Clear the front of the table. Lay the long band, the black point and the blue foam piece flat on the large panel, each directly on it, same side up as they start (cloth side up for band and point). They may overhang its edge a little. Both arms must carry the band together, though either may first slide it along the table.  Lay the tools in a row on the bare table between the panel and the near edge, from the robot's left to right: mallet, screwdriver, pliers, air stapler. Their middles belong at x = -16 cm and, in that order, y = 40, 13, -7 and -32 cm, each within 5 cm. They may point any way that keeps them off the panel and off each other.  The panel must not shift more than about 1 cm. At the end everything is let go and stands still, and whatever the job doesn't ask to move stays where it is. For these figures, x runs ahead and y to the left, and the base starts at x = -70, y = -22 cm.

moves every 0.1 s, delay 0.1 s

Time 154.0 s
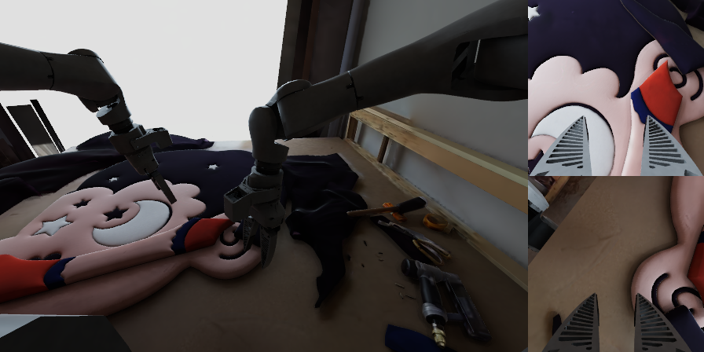C531 R497618345489599490434500575063e581510324 L417608399517597517569500427097e402494308 E500530

R569498501501490500500
R569497500501490500500
R569496500501491500500
R569496499500491500500
R568497498500491501500
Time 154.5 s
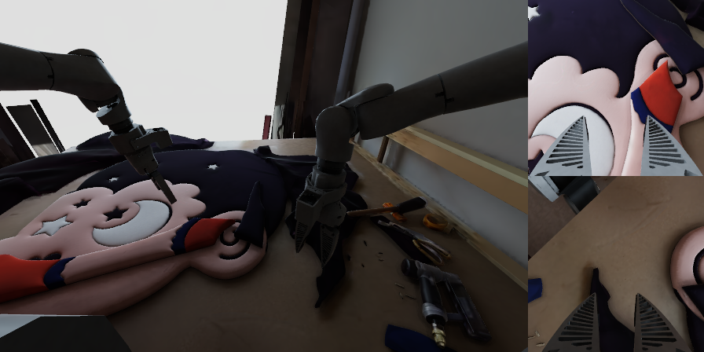C531 R533618344493599490422501563063e607509310 L417608399517597517569500427097e402494308 E500530

R569497497500491501500e537501458
R570497496500492501500e531501458
R569494499500492501500
R569495498500493501500
R570498494499493501500
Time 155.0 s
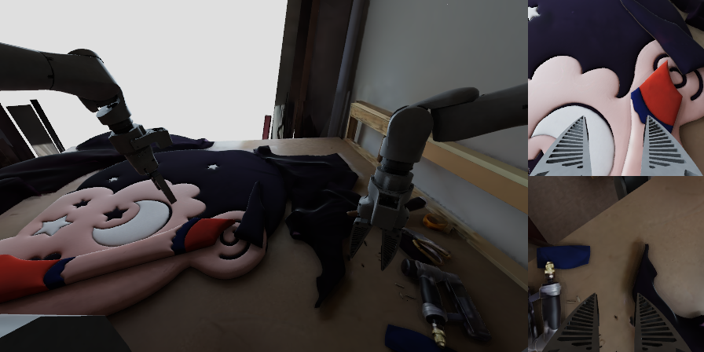C531 R569617341495599487413502550063e623511291 L417608399517597517569500427097e402494308 E500530

R570499492499494501500e512507471
R568499491498494501500e508503478
R564495496499494502500
R550506494499496501500
R538515492499497500500
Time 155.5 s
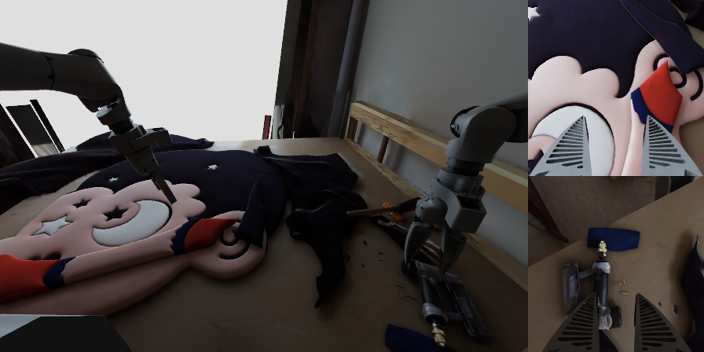C531 R601617337495598483408502540063e629516279 L417608399517597517569500427097e402494308 E500530

R519522494e499496504
R507525497e497493509
R503511502
R502504501
R503502500
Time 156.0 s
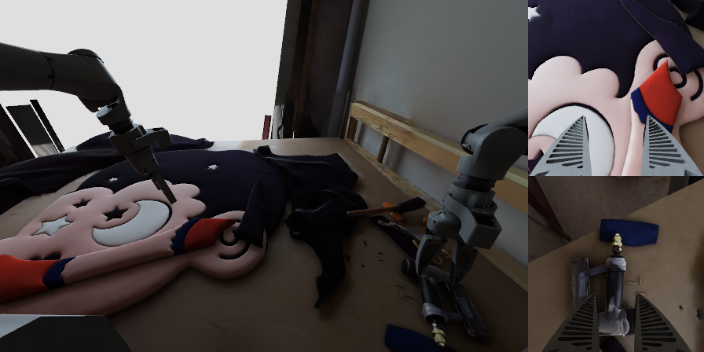C531 R608625335494598482407501538063e629516280 L417608399517597517569500427097e402494308 E500530

R503501500
R503501500
R502501500
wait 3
R502509500499499500500
R502518501
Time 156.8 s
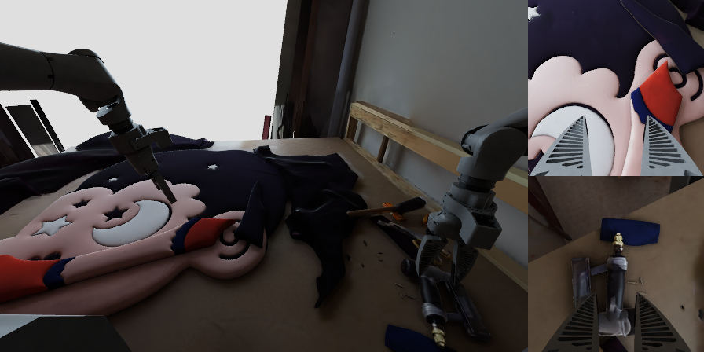C531 R609627336495598482408502538063e628517281 L417608399517597517569500427097e402494308 E500530

R501526499
R500530497
R499524498
R499517498
R499510500
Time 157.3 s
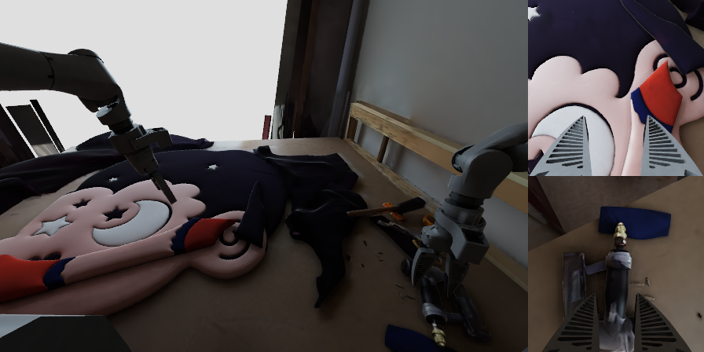C531 R609639335495598481407502537063e627520284 L417608399517597517569500427097e402494308 E500530

R499507501
R499503502500499500460
R500501501500499500460
R499500501501500500460
R499499500501500500460
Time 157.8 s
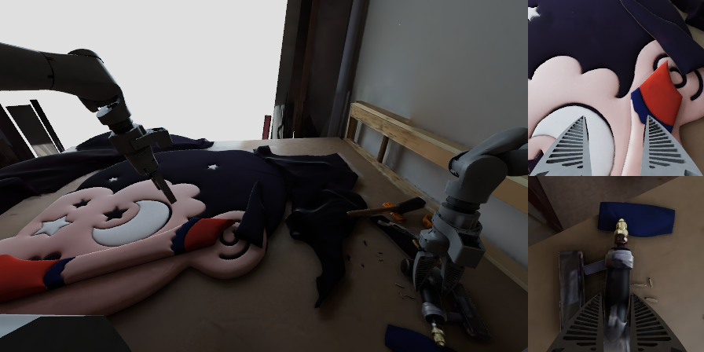C531 R610640336495598481407502537045e627520285 L417608399517597517569500427097e402494308 E500530

R499499500500500500460e500496501
Re499496503
hold
hold
hold
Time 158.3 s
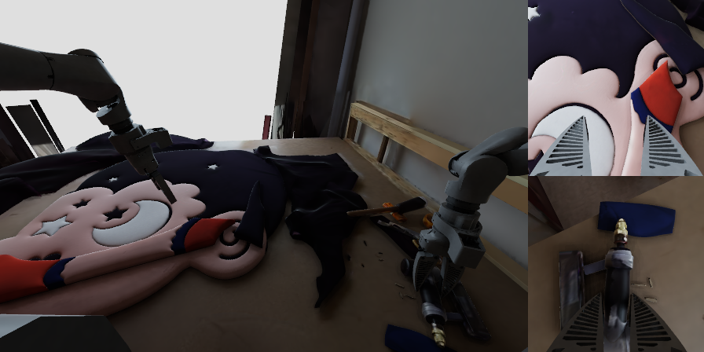C531 R610640336495598481407503536045e627519285 L417608399517597517569500427097e402494308 E500530

R499495500
R499490500
R495475502
R490463502
R475458506
R462458508
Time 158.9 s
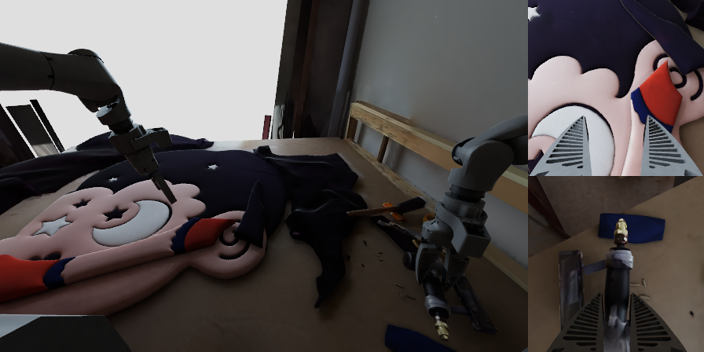C531 R605629335495598480407503537045e627515285 L417608399517597517569500427097e402494308 E500530

R447470509
R440482508
R435492502501498500490
R435497499
R434500495
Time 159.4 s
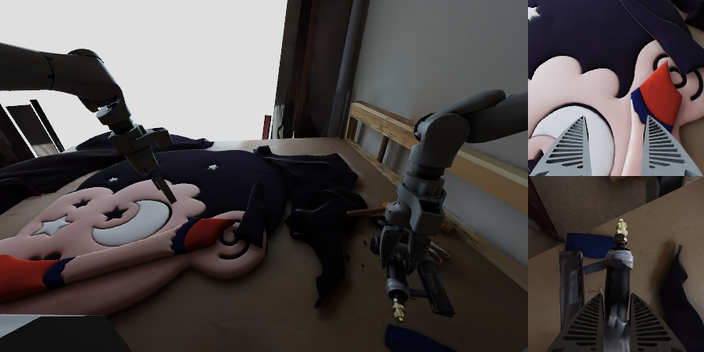C531 R576620338495598482407502537045e622506292 L417608399517597517569500427097e402494308 E500530

R433500492e473480532
R434501489499498499490e470481533
R435500488500497499490
R435502485
R436502482
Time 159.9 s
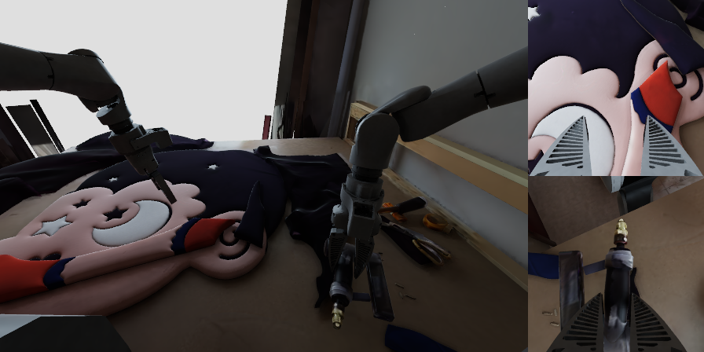C531 R542620334495598482407502536045e608499306 L417608399517597517569500427097e402494308 E500530

R437502481
R438503479
R438507477
R439512477
R449525478e456523524
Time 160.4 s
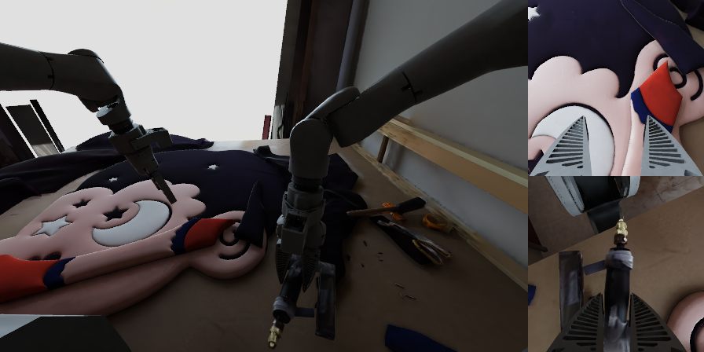C531 R513621326495598482406501535045e590498318 L417608399517597517569500427097e402494308 E500530

R457536482499498499490e460533521
R473537486
R484532492
R494523497
R497516499
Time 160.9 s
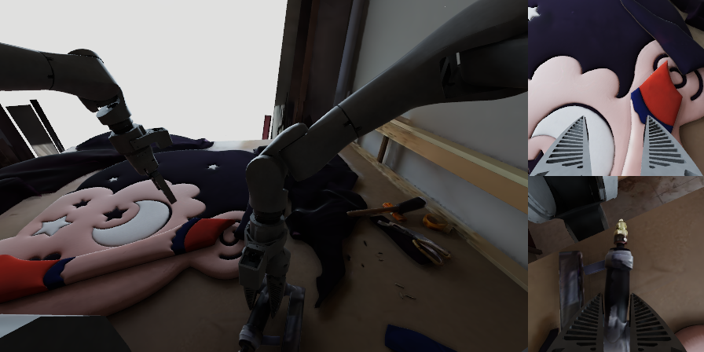C531 R498636320496598481406503534045e575509326 L417608399517597517569500427097e402494308 E500530

R498510500
R498507500
R499504500501500501520
R499501501501500501520
R499500499500500500519
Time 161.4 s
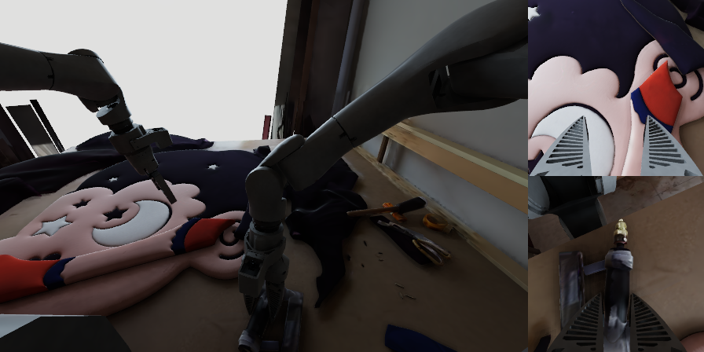C531 R498639320496598481406502534052e574512327 L417608399517597517569500427097e402494308 E500530

R499500501500500500505
hold
hold
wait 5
R500495499
R500490499
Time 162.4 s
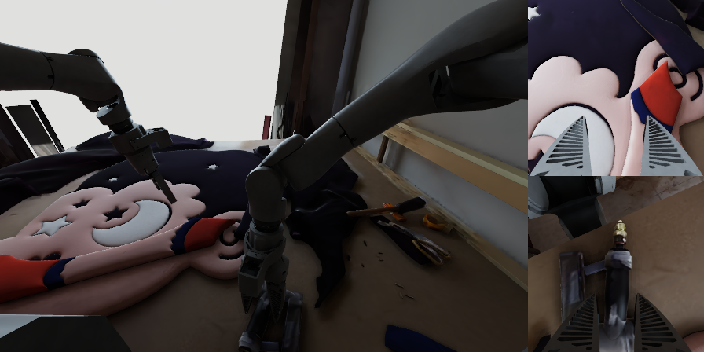C531 R498639320496598481406502534063e574511327 L417608399517597517569500427097e402494308 E500530

R501475499500499500506
R503463498500499500506
R514462494503493499500
R524466490505488499500
R540479484507480499500
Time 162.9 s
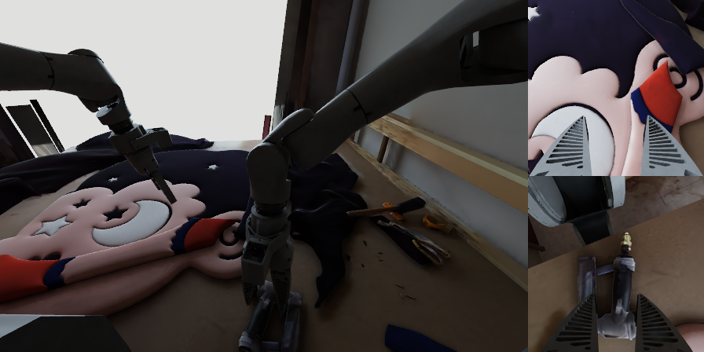C531 R502624317498599484403502525067e581501323 L417608399517597517569500427097e402494308 E500530

R554491480508475499500
R559495477506472501500e548484474
R559495478504472502500e555491468
R560496478502473501500
R558496481500474501500
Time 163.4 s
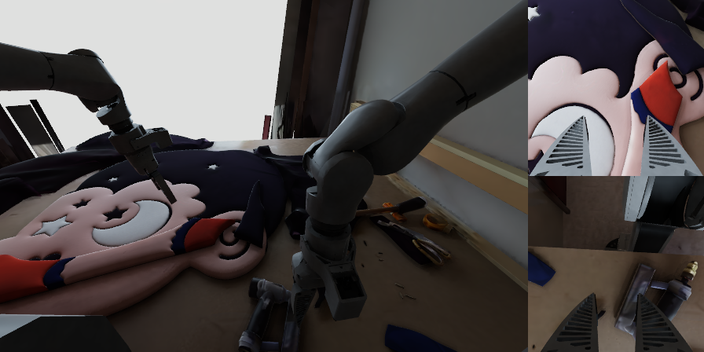C531 R533623308504600495403503477068e600493310 L417608399517597517569500427097e402494308 E500530

R555496485498475501500
R554496487497476501500
R555496489495477500500e536511461
R555497490494477498500e530517466
R557498493494478496500
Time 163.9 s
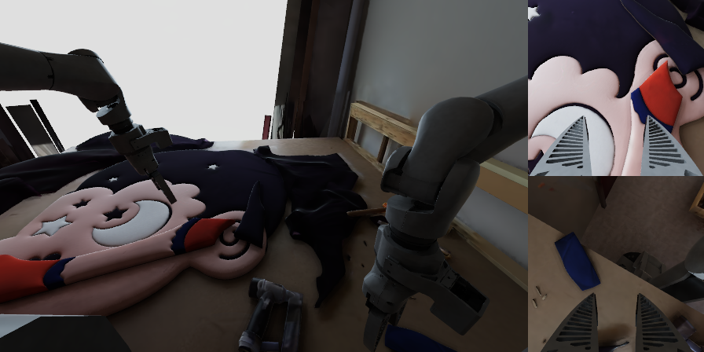C531 R563622303509599492422502437068e618495293 L417608399517597517569500427097e402494308 E500530

R559498492493478495500
R558503494492479494500
R556509494492480492500
R542524493493485493500e501516506
R529535491494490495500e496512512
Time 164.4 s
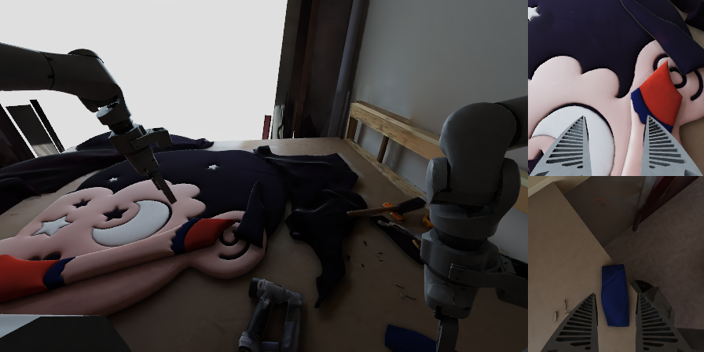C531 R591626302525596488450502413068e624504287 L417608399517597517569500427097e402494308 E500530

R514532493496495498500
R503527493
R499515495e495498509
R499506497e495493506
hold
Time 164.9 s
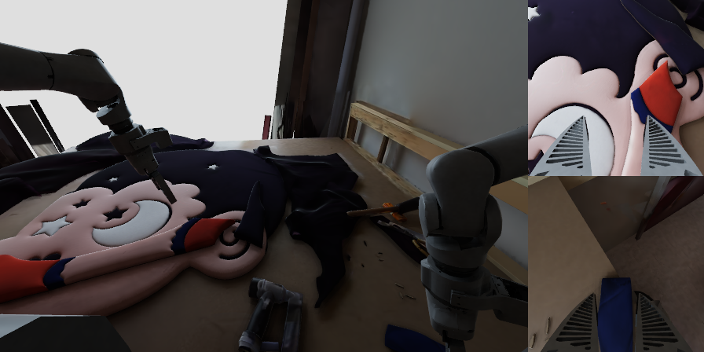C531 R595637300527595485454499411068e623508291 L417608399517597517569500427097e402494308 E500530

hold
hold
hold
R499502500
R499505500
R499506499e495496507
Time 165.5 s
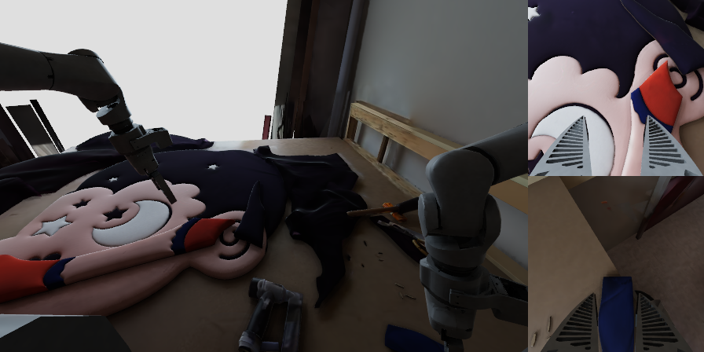C531 R595638301527595485454499411068e622506292 L417608399517597517569500427097e402494308 E500530

R500507499e494495508
R500506501
R499505501
R499506499
R500507500
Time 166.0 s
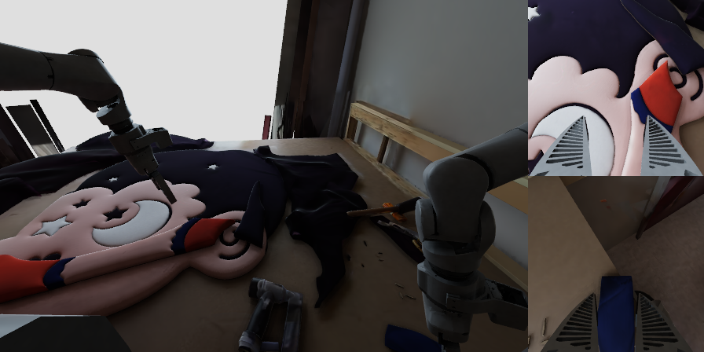C531 R594640300527595485454499411068e621506294 L417608399517597517569500427097e402494308 E500530

R500506501
R500504501
R499503501
R499502501
R499502501
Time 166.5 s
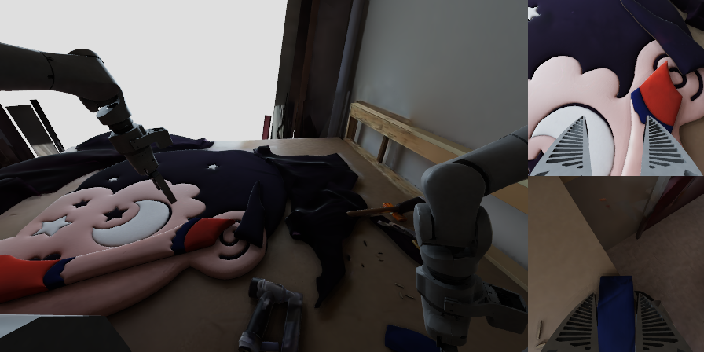C531 R595642300527595485454499411068e621507295 L417608399517597517569500427097e402494308 E500530

R499502501
R500503501
R500503501
R499503501
R500500500
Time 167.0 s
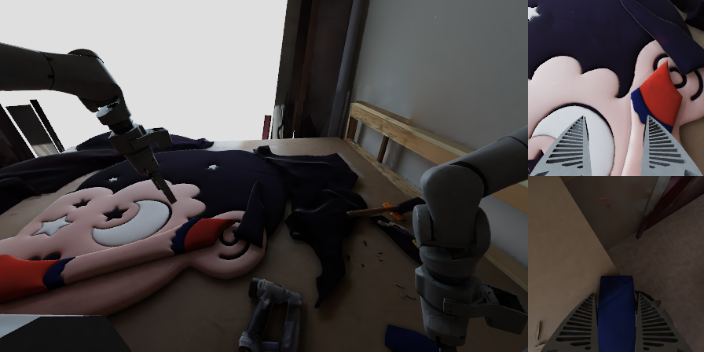C531 R595643300527595485454499411068e620507295 L417608399517597517569500427097e402494308 E500530

hold
R500499500
hold
hold
R499500498
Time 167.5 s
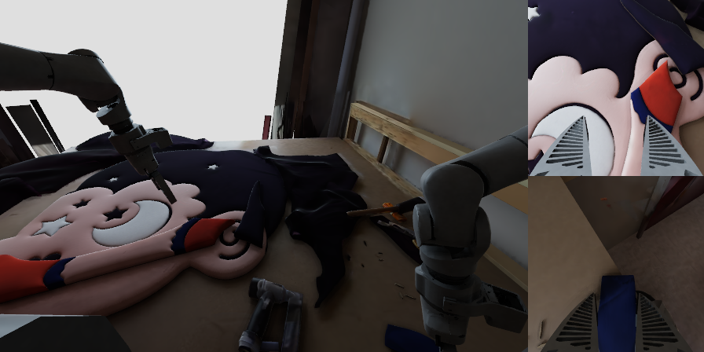C531 R595643301527595486454500411068e620507295 L417608399517597517569500427097e402494308 E500530

R499500498
R500500498499500500460
R500500499499500500460
R500500500500500500460
R501500501500500499460
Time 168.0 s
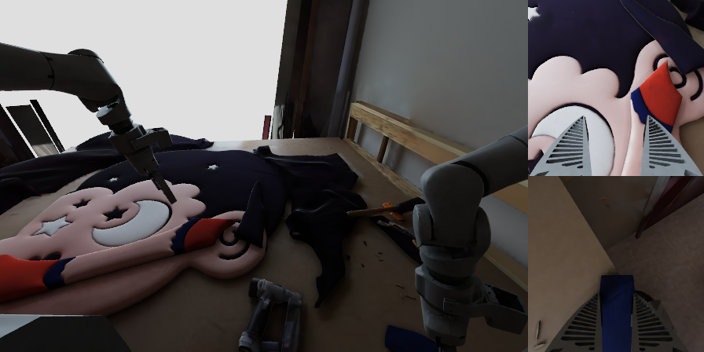C531 R594643300527595485454499411051e620507295 L417608399517597517569500427097e402494308 E500530

R501500501500500499460
hold
hold
hold
hold
hold
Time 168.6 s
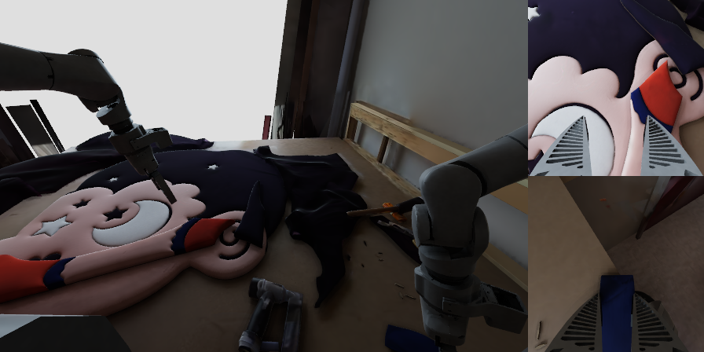C531 R595643300527595485454499411051e620507296 L417608399517597517569500427097e402494308 E500530

hold
R500495500
R500490500
R497476501500501500490
R494464500500503501490
R486461506501509501490
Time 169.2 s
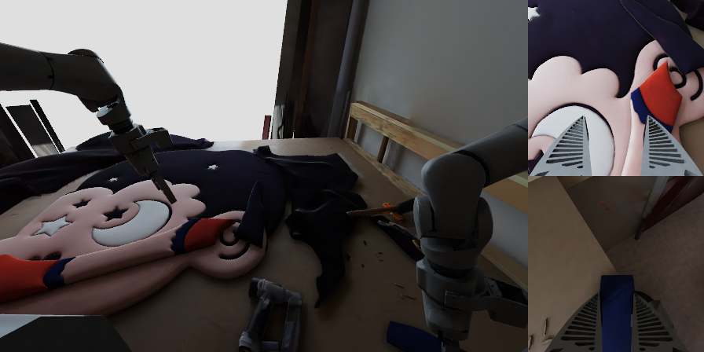C531 R594637300527595484453499412051e619503295 L417608399517597517569500427097e402494308 E500530

R479463510501515500490e484465505
R475474519502519499490e475465517
R470482523502522499490
R465492523502525499490
R463498524502526499490
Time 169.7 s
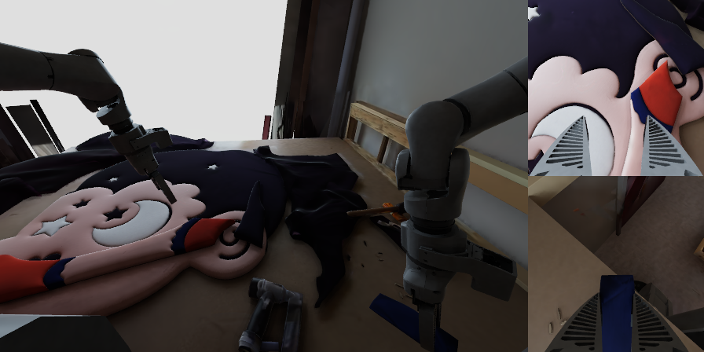C531 R580623304519595475426497432051e612490299 L417608399517597517569500427097e402494308 E500530

R462501523501527499490
R460502522501528499490
R459502523501529498490e482501516
R459502523501529498490e486505513
R456503523501529499490
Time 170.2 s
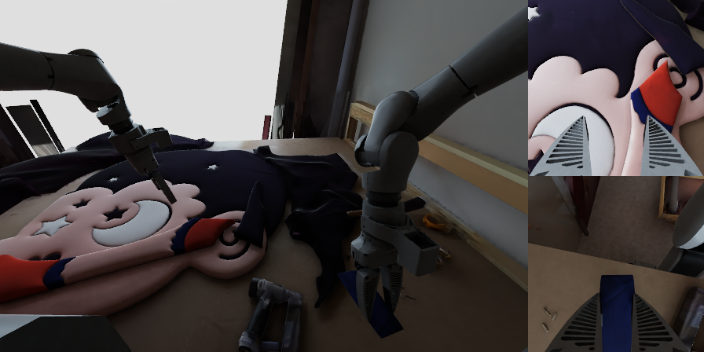C531 R555622315504595469402498483051e599486308 L417608399517597517569500427097e402494308 E500530

R454503523501529499490
R452502525501530499490
R450502526501531499490e489507510
R448502527501532499490e490510510
R446503526500533499490
